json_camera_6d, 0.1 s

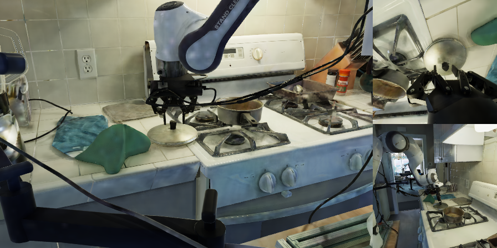R -37 -10 936, 1 80 60, -100 5 -5, 53. Camera 395, 0 -93 -37
{"arm": {"position": [-0.037, -0.010, 0.936], "rotation": [0.063, 0.597, -0.800, -0.998, 0.045, -0.045], "gripper": 0.053}}

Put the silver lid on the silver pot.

{"arm": {"position": [-0.044, -0.002, 0.940], "rotation": [0.062, 0.598, -0.799, -0.998, 0.024, -0.059], "gripper": 0.049}}
